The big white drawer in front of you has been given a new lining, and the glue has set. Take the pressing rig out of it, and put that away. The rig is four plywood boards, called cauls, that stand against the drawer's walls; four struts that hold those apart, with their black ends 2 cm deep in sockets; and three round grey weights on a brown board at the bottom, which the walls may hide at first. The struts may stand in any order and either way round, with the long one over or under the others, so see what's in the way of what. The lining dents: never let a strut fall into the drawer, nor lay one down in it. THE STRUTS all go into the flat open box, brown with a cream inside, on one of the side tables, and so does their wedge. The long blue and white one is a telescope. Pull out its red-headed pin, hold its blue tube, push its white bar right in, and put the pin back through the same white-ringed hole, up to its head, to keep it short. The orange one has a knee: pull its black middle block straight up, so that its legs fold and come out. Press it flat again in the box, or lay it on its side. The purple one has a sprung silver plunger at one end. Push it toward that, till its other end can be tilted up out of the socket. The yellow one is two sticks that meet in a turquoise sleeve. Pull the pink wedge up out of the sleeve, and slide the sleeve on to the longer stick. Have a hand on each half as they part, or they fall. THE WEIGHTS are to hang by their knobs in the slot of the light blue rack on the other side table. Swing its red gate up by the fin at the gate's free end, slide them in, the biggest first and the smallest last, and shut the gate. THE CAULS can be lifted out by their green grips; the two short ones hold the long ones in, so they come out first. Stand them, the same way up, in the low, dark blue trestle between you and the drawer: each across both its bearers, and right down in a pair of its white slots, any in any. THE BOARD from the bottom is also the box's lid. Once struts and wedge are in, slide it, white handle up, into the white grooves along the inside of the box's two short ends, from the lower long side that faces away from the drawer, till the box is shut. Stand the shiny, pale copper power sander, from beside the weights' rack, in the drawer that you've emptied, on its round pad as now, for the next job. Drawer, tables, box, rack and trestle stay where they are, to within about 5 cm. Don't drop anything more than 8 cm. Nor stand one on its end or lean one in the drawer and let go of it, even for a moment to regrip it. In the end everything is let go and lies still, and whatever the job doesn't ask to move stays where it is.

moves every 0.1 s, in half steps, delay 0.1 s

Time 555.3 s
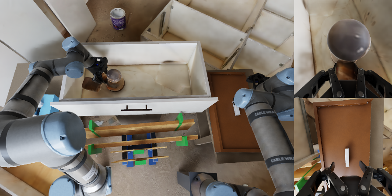C568 R639701320501600500600499498087 L442717367535594492477500403060

L501522498
L501522498
L501516498500500500514
L502514496500500500510
L502510496500500500510
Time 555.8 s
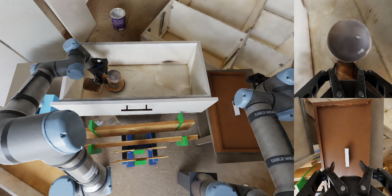C568 R639701320501600500600499498087 L441720368535594493477501403060

L502508494498500499510
L502506494498500499509
L500506494
L500506494
L500504496
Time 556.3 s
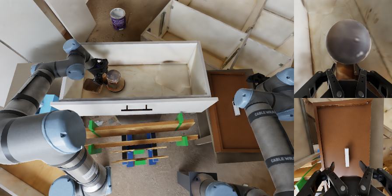C568 R639701320501600500600499498087 L442721367535593493478501403070

hold
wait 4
L497488503
L492476503
L488466504
L484456506
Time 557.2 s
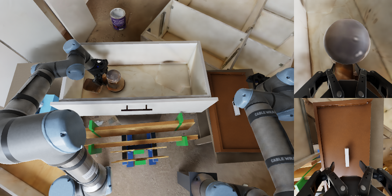C568 R639701320501600500600499498087 L441721367535593492477500403070

L482452506
L482450506502500501517
L482450506502500501517
L482450506502500501517
L482448506502500501517
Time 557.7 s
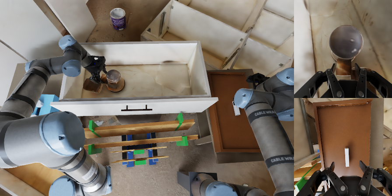C568 R639701320501600500600499498087 L439715367535593492478500403076

L485458505502500501505
L490468504
L493480501
L497488501
L497492501
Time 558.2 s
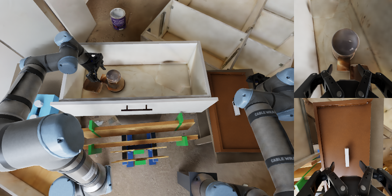C568 R639701320501600500600499498087 L437710368535593492478500403087

L499494502
L499494502
L499496502
hold
hold
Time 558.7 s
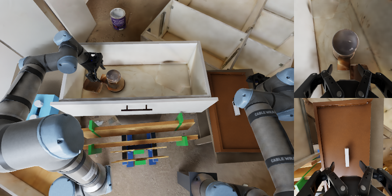C568 R639701320501600500600499498087 L437709368535593493478501403087

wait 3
L498484504
L494440510
L487376516
L483314515
L482272508
L484266496
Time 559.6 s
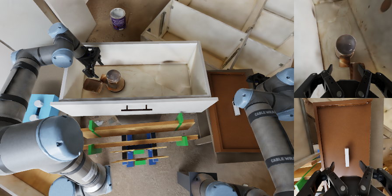C568 R639701320501600500600499498087 L436696370535593493477501403087

L488302488
L492360488
L496414490
L499454493
L500478496
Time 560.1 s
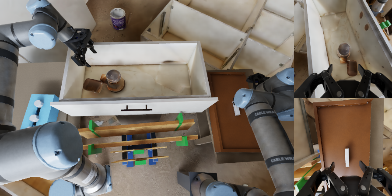C568 R639701320501600500600499498087 L434671369535593493477501403087

L501490498
hold
hold
hold
L500504500
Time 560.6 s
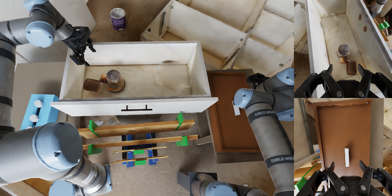C568 R639701320501600500600499498087 L434667369535594493478501403087

L500504500
L499504502
L500504500
hold
hold
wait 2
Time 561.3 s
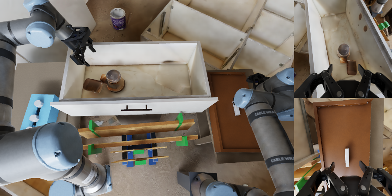C568 R639701320501600500600499498087 L434668369535594493477501403087

hold
hold
hold
hold
hold
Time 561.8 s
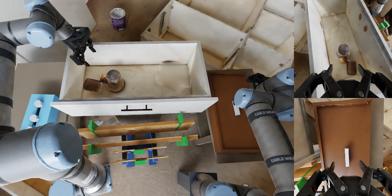C568 R639701320501600500600499498087 L434668369535594493478501403087

hold
hold
hold
hold
hold
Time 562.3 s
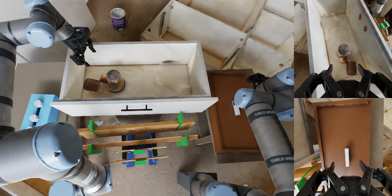C568 R639701320501600500600499498087 L434668369535593493477501403087

done
